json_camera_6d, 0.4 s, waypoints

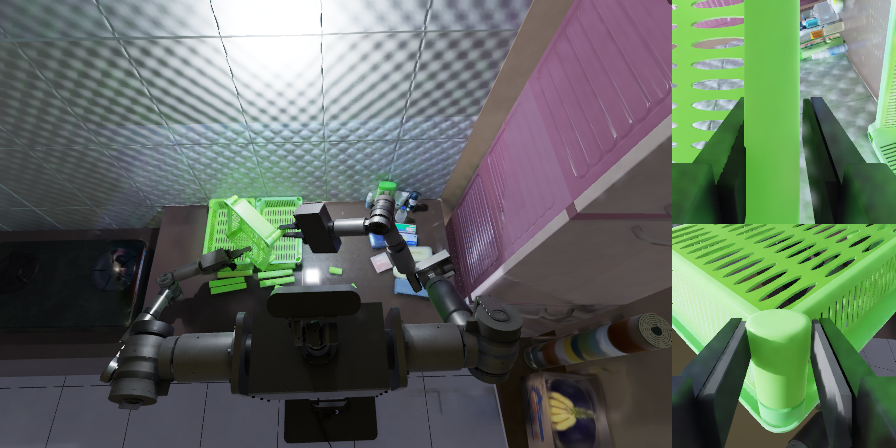R -152 21 1112, -89 5 46, 33 76 56, 22. L -320 93 1355, 92 -34 20, -12 24 96, 15. Camera 1419, 0 -46 -89
{"right": {"position": [-0.152, 0.021, 1.112], "rotation": [0.317, -0.651, 0.690, 0.335, 0.757, 0.561], "gripper": 0.022}, "left": {"position": [-0.320, 0.093, 1.355], "rotation": [0.373, 0.910, -0.180, -0.118, 0.239, 0.964], "gripper": 0.015}}

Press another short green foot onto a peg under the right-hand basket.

{"right": {"position": [-0.156, 0.024, 1.109], "rotation": [0.312, -0.655, 0.688, 0.339, 0.753, 0.563], "gripper": 0.000}, "left": {"position": [-0.322, 0.092, 1.354], "rotation": [0.374, 0.907, -0.193, -0.109, 0.250, 0.962], "gripper": 0.000}}
